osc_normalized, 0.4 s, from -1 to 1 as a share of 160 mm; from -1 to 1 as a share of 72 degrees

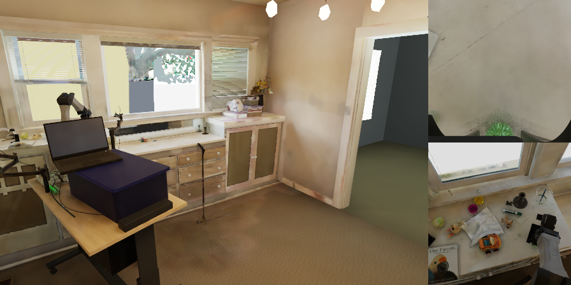R 203 -253 20, 19 -24 -95, -78 -63 0, 56. Camera -2247 705 617, 64 -72 -27, -75 -67 0

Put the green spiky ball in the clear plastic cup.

[0.001, -0.003, 0.001, 0.000, 0.000, 0.000, 0.49]
